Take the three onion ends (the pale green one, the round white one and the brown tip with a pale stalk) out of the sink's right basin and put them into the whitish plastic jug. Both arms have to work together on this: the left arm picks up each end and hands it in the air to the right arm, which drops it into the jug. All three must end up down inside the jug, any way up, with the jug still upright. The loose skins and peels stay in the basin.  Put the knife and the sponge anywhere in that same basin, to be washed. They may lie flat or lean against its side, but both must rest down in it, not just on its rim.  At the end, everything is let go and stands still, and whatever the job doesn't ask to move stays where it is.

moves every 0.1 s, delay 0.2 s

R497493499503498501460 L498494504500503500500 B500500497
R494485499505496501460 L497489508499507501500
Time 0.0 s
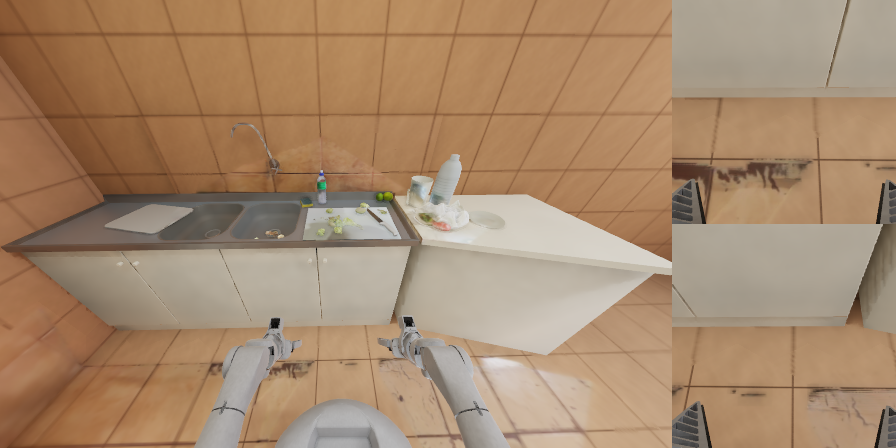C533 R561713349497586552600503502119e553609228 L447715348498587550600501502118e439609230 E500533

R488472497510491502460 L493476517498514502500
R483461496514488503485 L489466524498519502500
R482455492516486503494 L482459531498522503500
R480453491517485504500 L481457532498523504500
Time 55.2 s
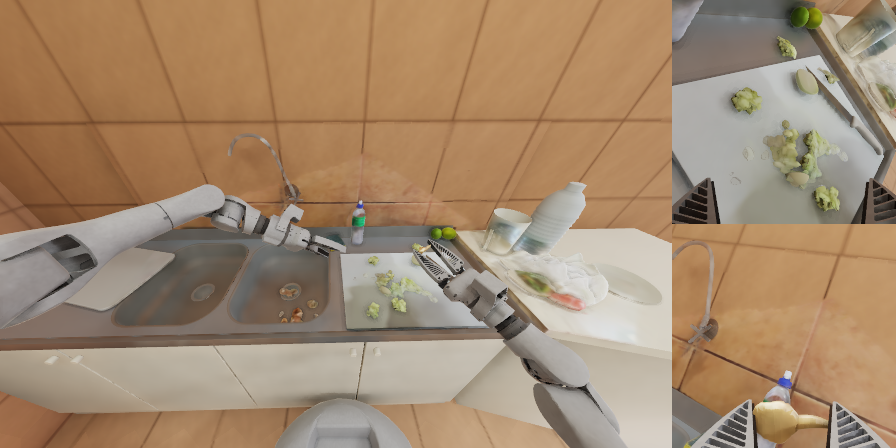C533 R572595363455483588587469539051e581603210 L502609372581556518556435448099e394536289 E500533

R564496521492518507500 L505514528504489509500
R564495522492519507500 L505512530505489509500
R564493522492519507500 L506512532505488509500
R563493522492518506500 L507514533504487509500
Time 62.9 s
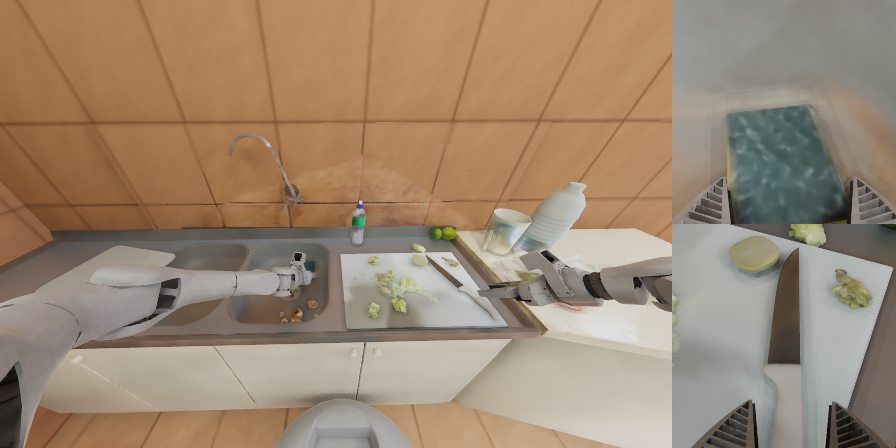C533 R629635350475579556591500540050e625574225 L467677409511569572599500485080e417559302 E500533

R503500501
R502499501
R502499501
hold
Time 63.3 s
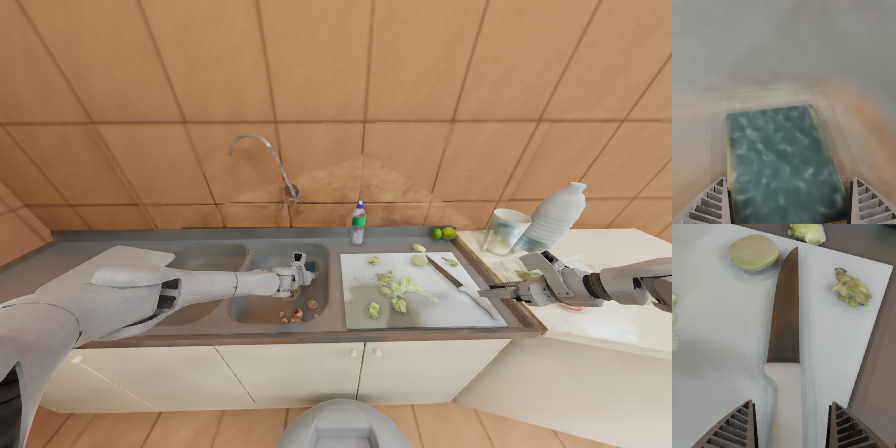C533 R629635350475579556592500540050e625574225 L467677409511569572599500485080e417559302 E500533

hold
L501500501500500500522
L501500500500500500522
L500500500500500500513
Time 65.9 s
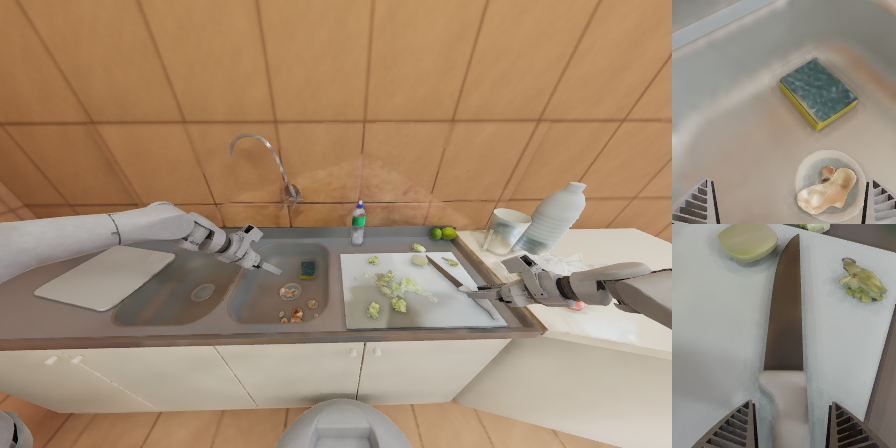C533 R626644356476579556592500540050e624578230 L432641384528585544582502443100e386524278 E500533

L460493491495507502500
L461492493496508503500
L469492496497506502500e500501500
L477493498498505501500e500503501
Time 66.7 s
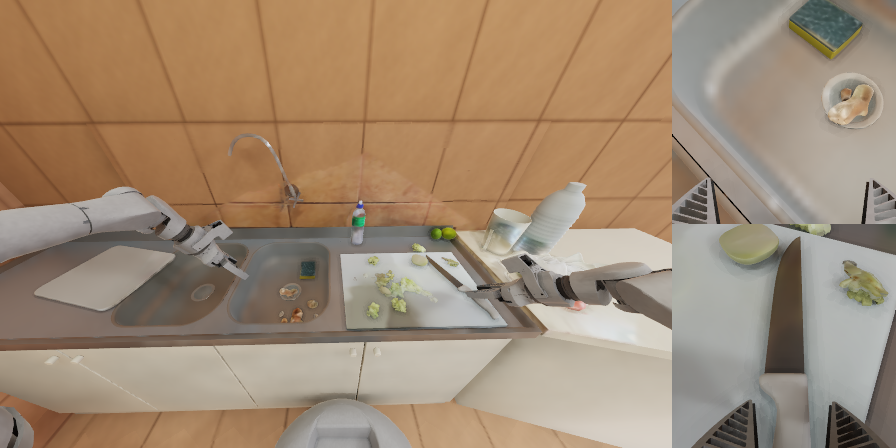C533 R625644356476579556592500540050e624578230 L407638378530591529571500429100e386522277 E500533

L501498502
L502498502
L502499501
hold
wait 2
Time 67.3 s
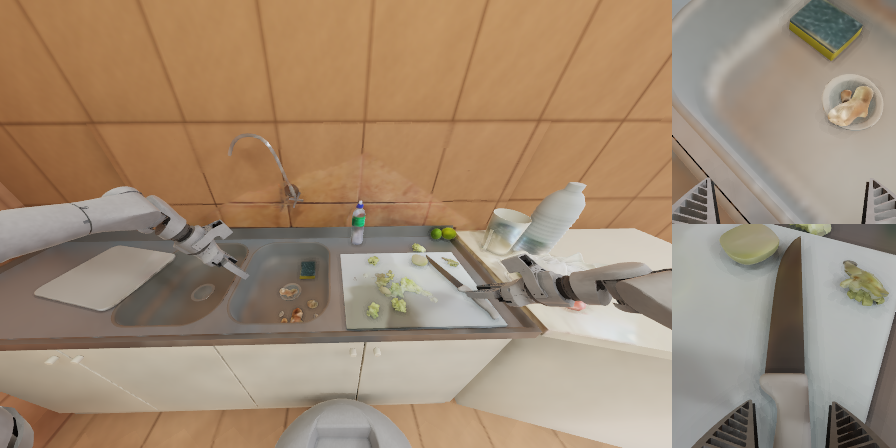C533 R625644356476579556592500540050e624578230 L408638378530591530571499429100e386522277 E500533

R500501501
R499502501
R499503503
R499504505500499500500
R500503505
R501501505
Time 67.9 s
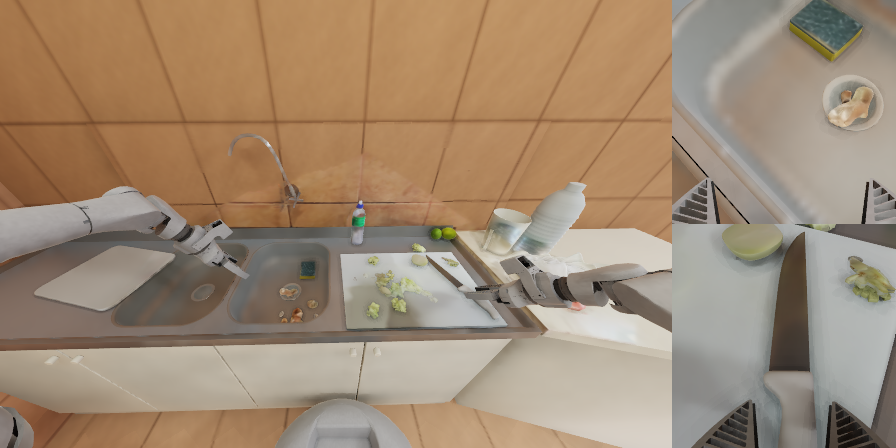C533 R624645356475580555591500540050e623578230 L408638378530591530571499430100e386522277 E500533

R500501504
R501500504
R502500503501500500491
R503499503501500500491
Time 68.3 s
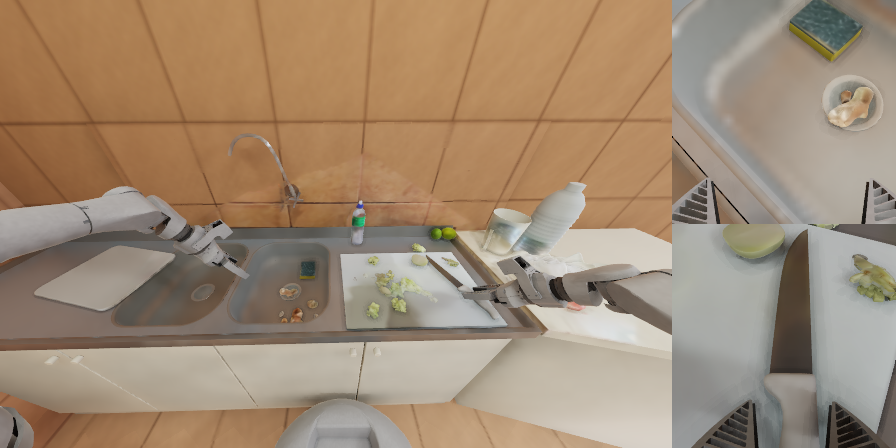C533 R624647357474579555591501541050e623578231 L408638378530591530571499429100e386522277 E500533

R502500502500500499483
R501500501500500499483
R502499501500501499483
R503500500500501500483
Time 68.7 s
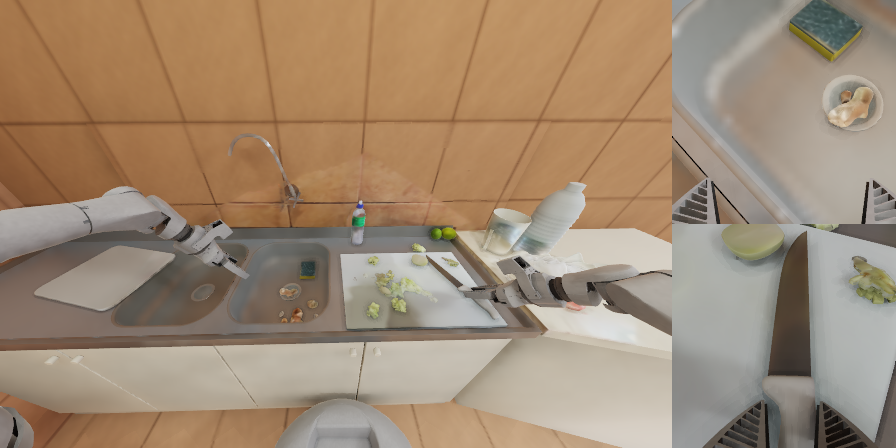C533 R624647358474579556591501541030e623578231 L408638378530591530571499429100e386522277 E500533

R502500500500500500491
R501500500500500500491
R501499500500500500491
R500499500
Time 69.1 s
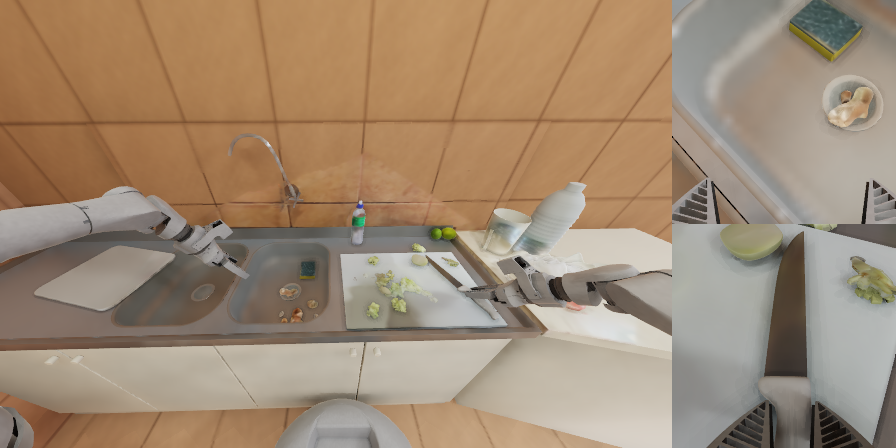C533 R624647358475579556591501541027e623578231 L408638378530591530571499429100e386522277 E500533

R500493500
R500486500
R493476501
R486470500
R469474502501497501490
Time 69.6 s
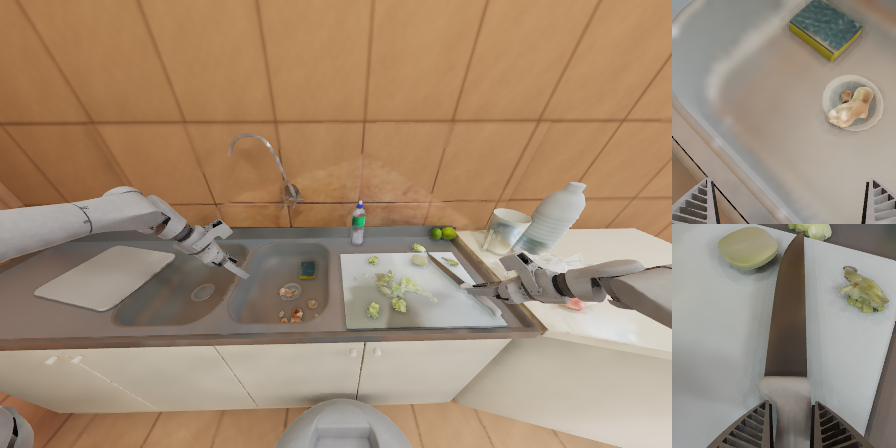C533 R625642358475579556591500541027e624577232 L408638378530591530571499429100e386522277 E500533

R454482504502495501490
R441488507502494502490
R434491508502494502490
R432489510503494502490
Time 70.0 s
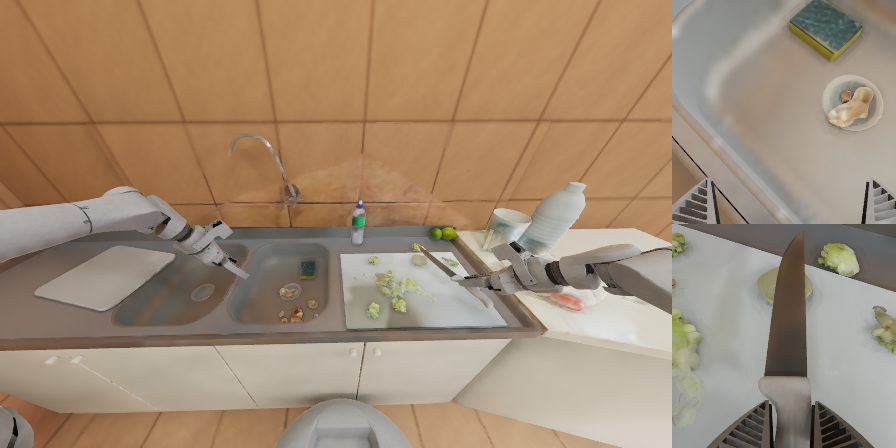C533 R611634359472578556589500545027e624577233 L408638378530591530571499429100e386522277 E500533

R432488511504494503490
R433488511504494503490
R432488511504494502490
R432487511504494502490
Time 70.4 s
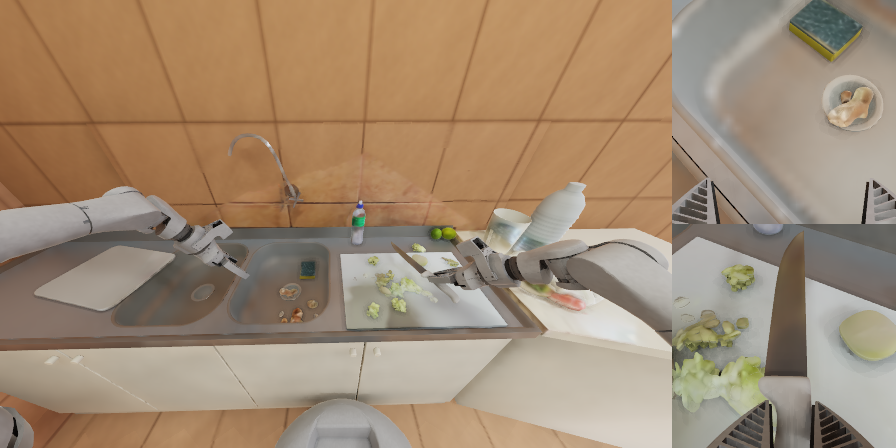C533 R584631362465576556585501552027e620583239 L408638378530591530571499429100e386522277 E500533

R432486512504494503490e487509527
R433487513503494503490e487506530
R436489514503494501490
R436493516502494500490
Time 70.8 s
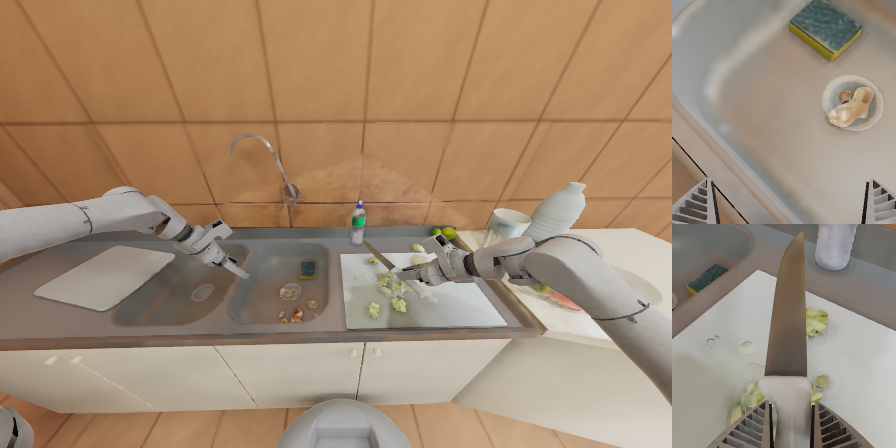C533 R556629365458573555581501559027e613589249 L408638378530591530571499429100e386522277 E500533

R433496518501494500490
R436499522501495500490
R436501522500496499490e466500544
R435503521499496499490e465495544
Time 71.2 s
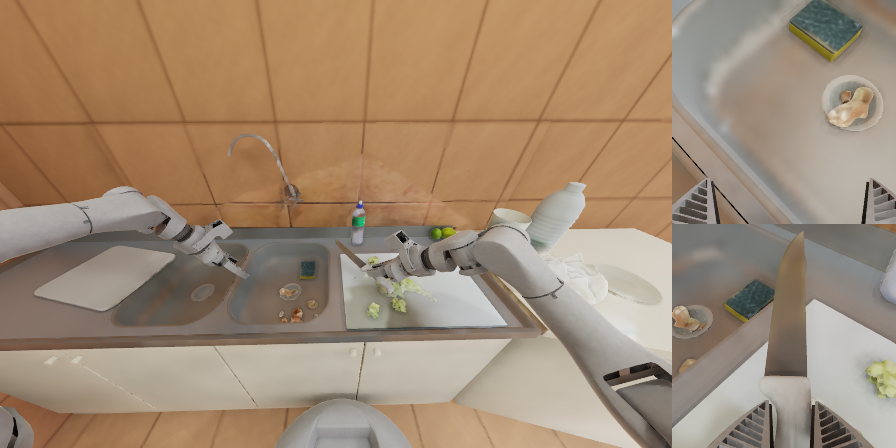C533 R530631370454573551575500566027e601593264 L408638378530591530571499429100e386522277 E500533

R438501524499496499490
R435503522499495499490
R434504521499495498490
R434503521499495499490
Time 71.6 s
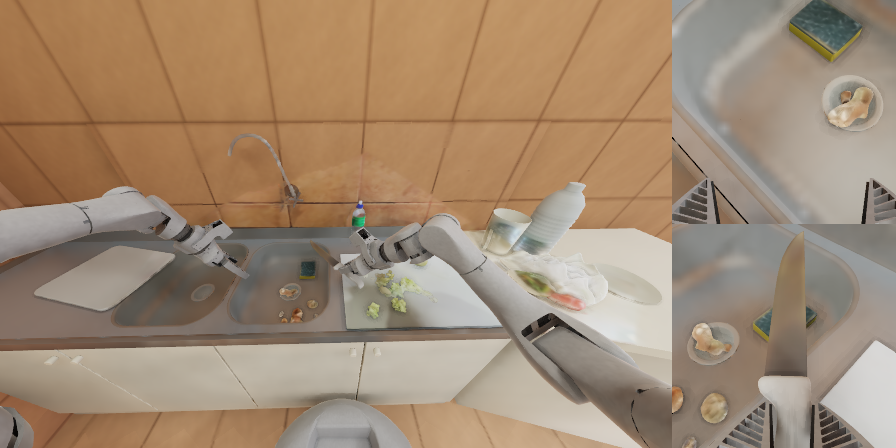C533 R505636377453576546571500571027e586592279 L408638378530591530571499429100e386522277 E500533

R433502521499495500490e461476534
R437505519499496500490e463474530
R443504521500497499490
R455514515
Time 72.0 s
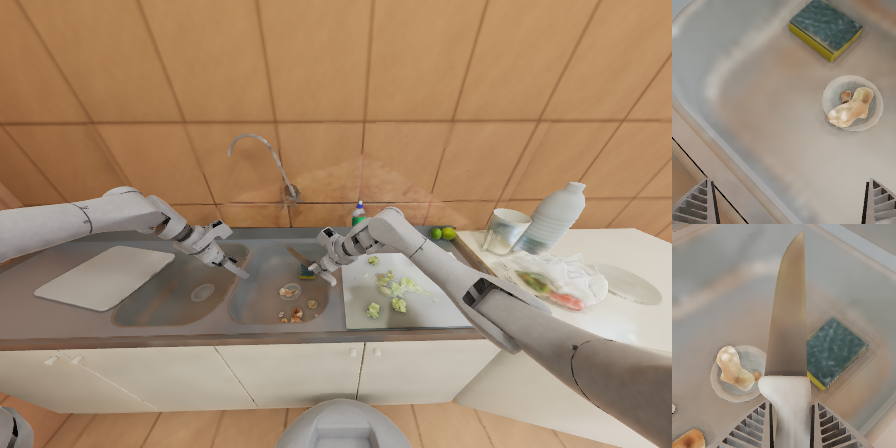C533 R479641383453579540565501576027e569586292 L408638378530591530571499429100e386522277 E500533

R464523510500497500490
R480536504
R489540502
R494543500
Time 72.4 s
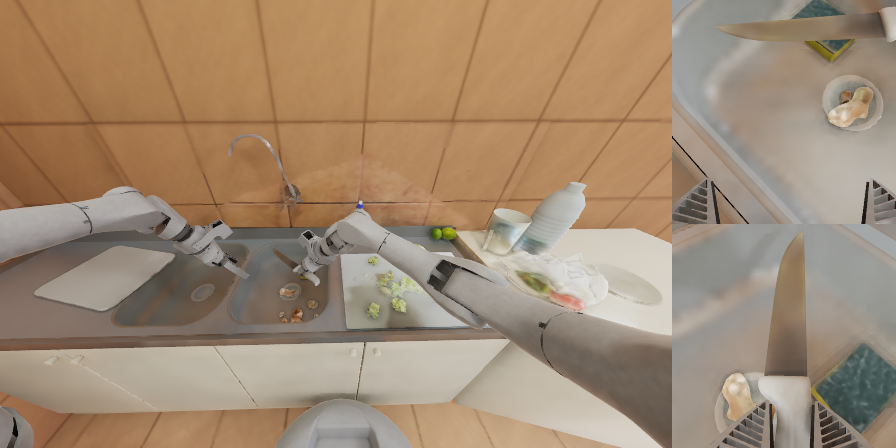C533 R464650388453580538563500578027e556581297 L408638378530591530571499429100e386522277 E500533

R494544497
R494536497
R495529496
R496521497
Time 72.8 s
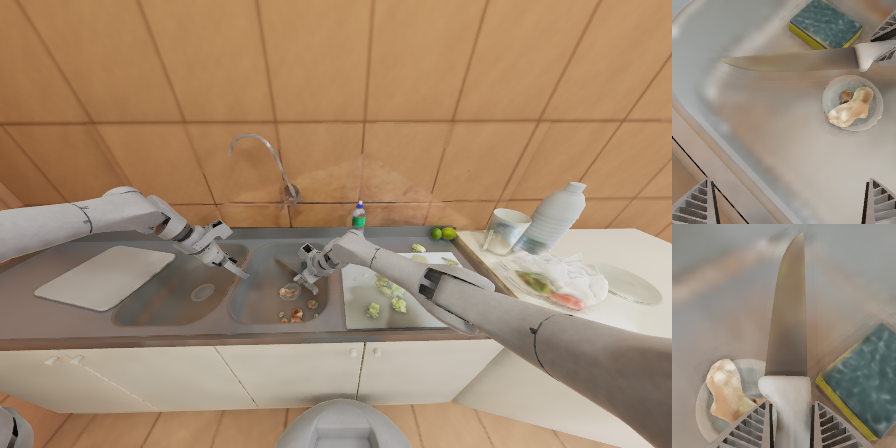C533 R462667389453580538563499578027e552583294 L408638378530591530571499429100e386522277 E500533

R497516497
R497512497
R497511497
R497508497
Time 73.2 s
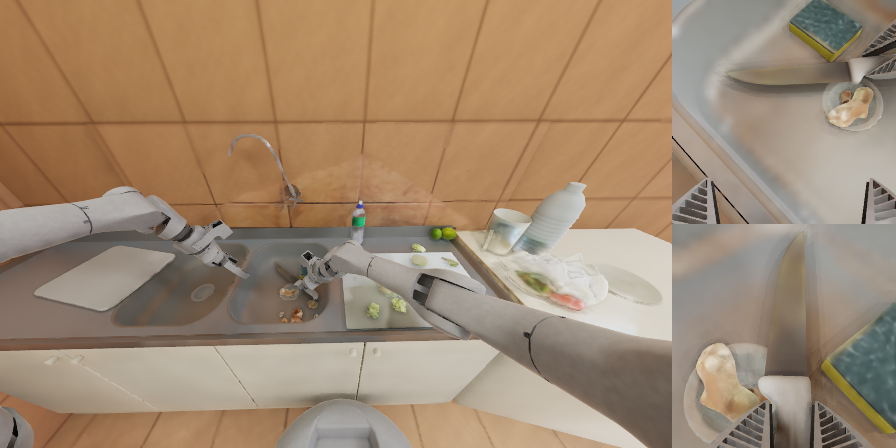C533 R462674389453579538563499578027e549583292 L408638378530591530571499429100e386522277 E500533

R497505496
R497503496
R497503496
R498503497
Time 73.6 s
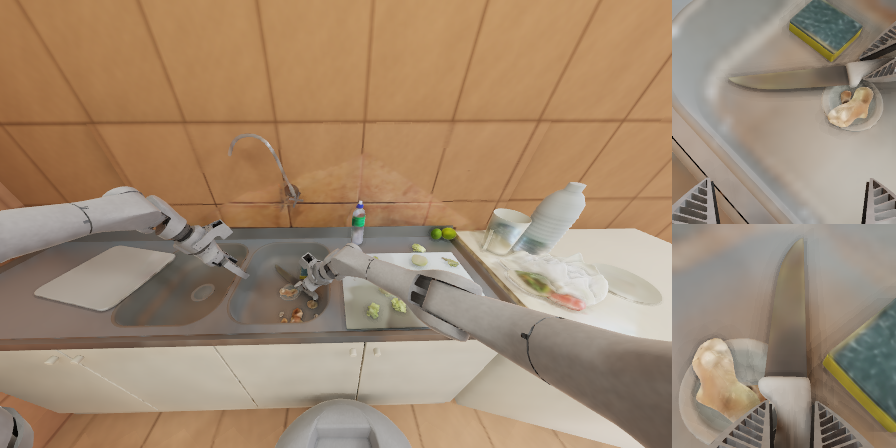C533 R462676390453579539563499578027e548583292 L408638378530591530571499429100e386522277 E500533

R498502497
R498502497
R498502497
R499502497
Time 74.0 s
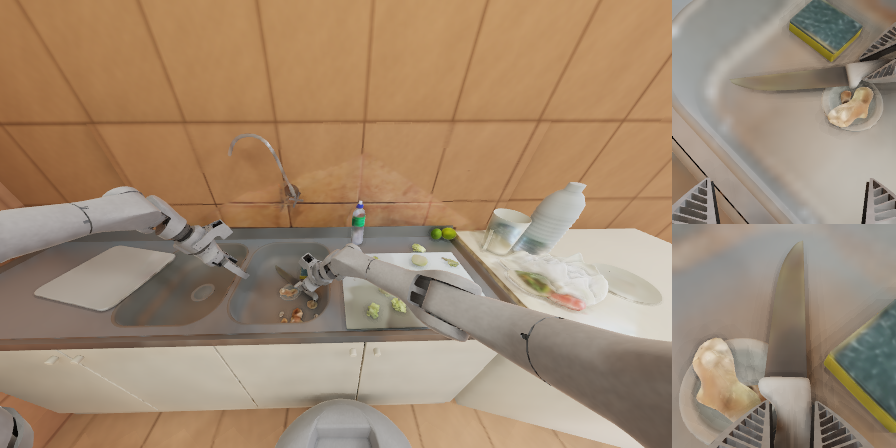C533 R462677389453579538563500578027e548584292 L408638378530591530571499429100e386522277 E500533

R500501498
hold
hold
R501501500499501500518
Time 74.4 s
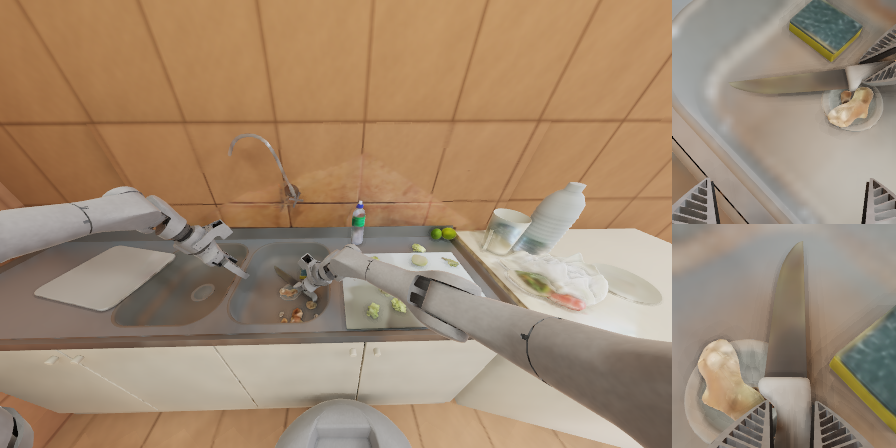C533 R461677389452579538562500578027e547584292 L408638378530591530571499429100e386522277 E500533

R501501500500501500518
R500500500500500500513
hold
R500499502
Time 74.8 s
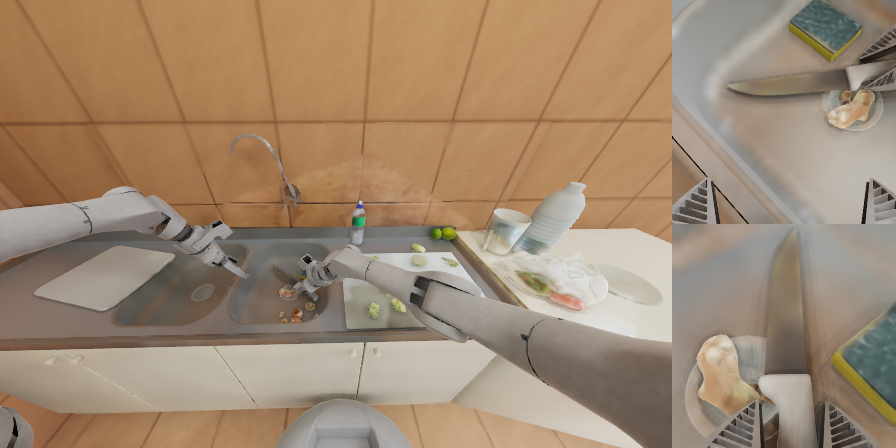C533 R461677388452579538562500578042e547584292 L408638378530591530571499429100e386522277 E500533

R499498502
R499498501
R500497501
R500496501
R504491499
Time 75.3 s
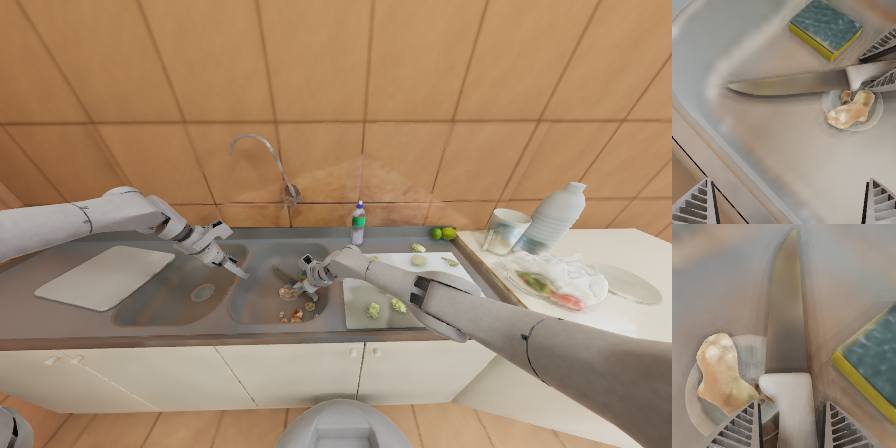C533 R461677388452579538562500578043e548584292 L408638378530591530571499429100e386522277 E500533

R505485498
R509478495
R512474492500501501500
R516471489501500502500
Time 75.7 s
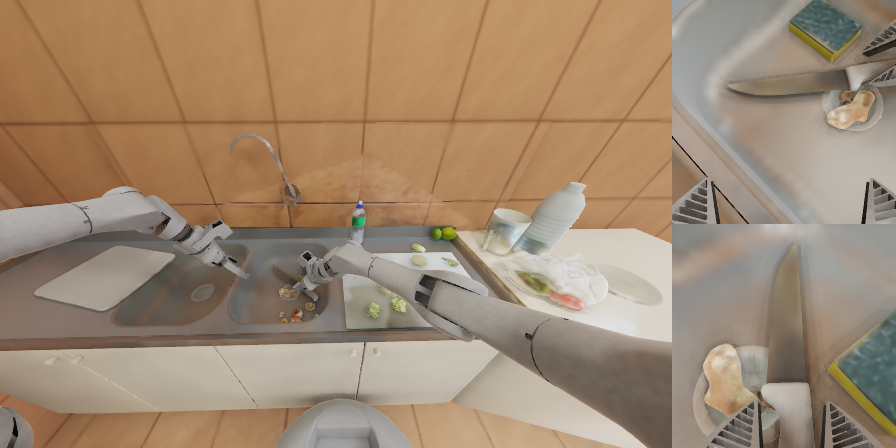C533 R461671388452579538562500578043e552584292 L408638378530591530571499429100e386522277 E500533

R520470485502500502500
R523467483503500502500
R525465481503500503500
R526464480503500504500
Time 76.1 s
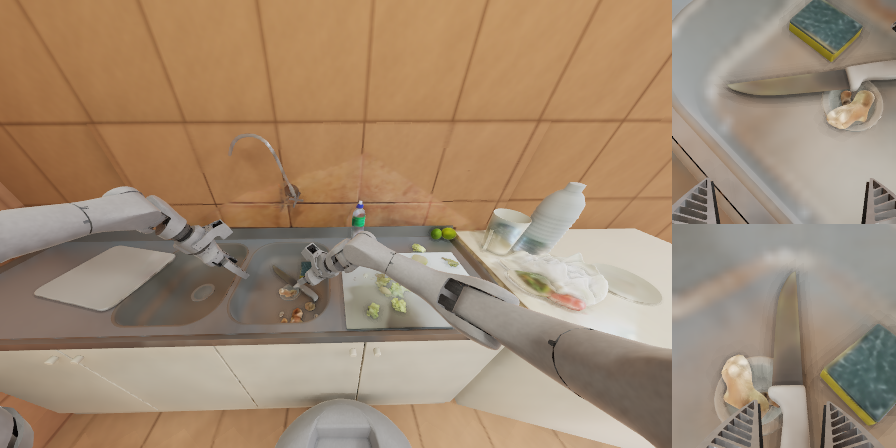C533 R466657384449576540562500578043e564587291 L408638378530591530571499429100e386522277 E500533

R527463479503500504500
R522473483
R516483487501500501500
R508493493
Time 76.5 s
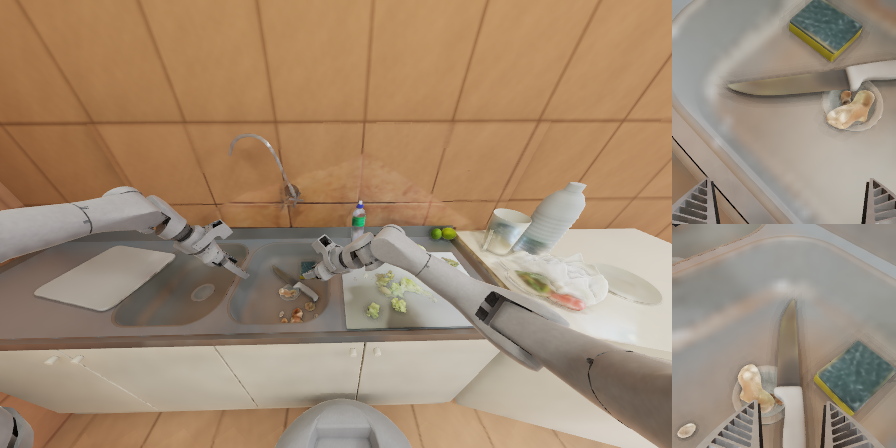C533 R475640377444571544562501578043e577591286 L408638378530591530571499429100e386522277 E500533

R505501496
R503503498
R502502499
R502501500
